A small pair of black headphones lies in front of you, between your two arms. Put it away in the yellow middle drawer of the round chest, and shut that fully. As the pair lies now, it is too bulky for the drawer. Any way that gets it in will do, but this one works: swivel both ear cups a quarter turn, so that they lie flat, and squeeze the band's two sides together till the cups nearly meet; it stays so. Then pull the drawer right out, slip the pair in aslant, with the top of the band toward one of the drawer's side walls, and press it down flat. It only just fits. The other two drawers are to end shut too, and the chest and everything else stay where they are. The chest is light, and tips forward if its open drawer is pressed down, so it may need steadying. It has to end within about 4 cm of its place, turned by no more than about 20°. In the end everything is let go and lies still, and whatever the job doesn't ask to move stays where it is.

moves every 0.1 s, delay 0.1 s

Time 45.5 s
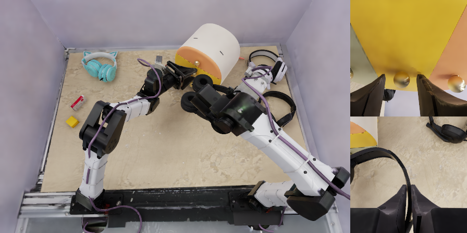C566 R546657327546559566578508438007 L515687383571512569507401509043

L499499501500499500460
L500499501500499500470
L500498500501500499479
L500498500501500499479
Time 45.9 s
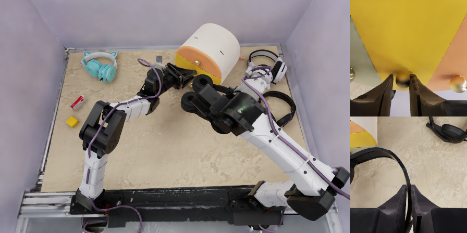C566 R546657327546559566578508438007 L515688383571512569507401510022

L500498500500500499479
L500498500
hold
L499498500
L498497499
R498500502 L494496494
R497500504 L490495489
R492500508499501501494 L484495479
R488499511499502502494 L478494472
R484496515500503503494 L473492466
R482492516502504505494 L472492465
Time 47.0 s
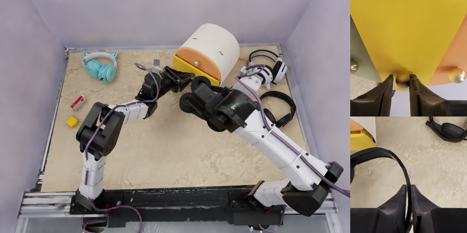C566 R544659329548560564578504438007 L512688378570511570506401510022

R483491516503505506494 L471491465
R483491515503505506494 L472491465
R482493516502505506494 L472491465
R481494518502505506494 L473491465
